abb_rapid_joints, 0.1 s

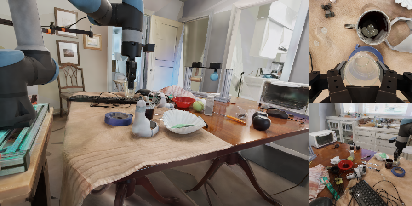R joints -211 -97 127 -121 -90 -20, 402 -87 159, 0 0 -100, -20 -98 0, 48. Camera 200 -677 237, 46 86 -23, 89 -46 8
MoveAbsJ [-211.3,-96.5,127.1,-120.6,-89.9,-19.5], vmax, fine, tool0;
g_MoveTo 47.5;

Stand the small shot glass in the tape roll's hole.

MoveAbsJ [-214.0,-102.1,133.1,-120.9,-89.9,-28.3], vmax, fine, tool0;
g_MoveTo 7.6;
